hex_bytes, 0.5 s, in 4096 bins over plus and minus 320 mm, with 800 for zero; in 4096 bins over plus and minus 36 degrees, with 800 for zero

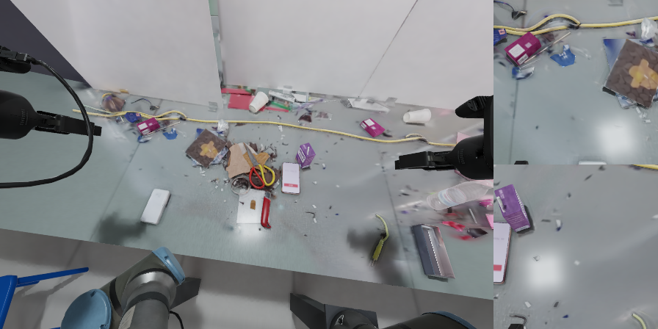R 400 381 210, 4 92 38, 100 -3 -5, 88. L -374 325 274, 5 86 51, 99 3 -14, 88. Camera 764, 0 87 49, 100 0 0

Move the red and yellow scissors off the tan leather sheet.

90F36BBBB900560528000800800800800800800000
